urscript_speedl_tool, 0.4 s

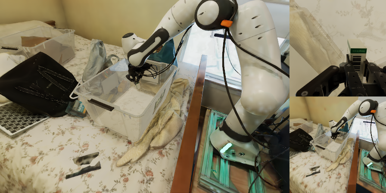R -22 561 856, 16 98 13, -89 20 -42, 18. Camera 679, 4 62 78, 100 -7 0

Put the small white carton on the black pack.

speedl(in_tool([0.081, 0.073, -0.166, -0.06, -0.05, -0.43]), a=5)
rq_move(255)
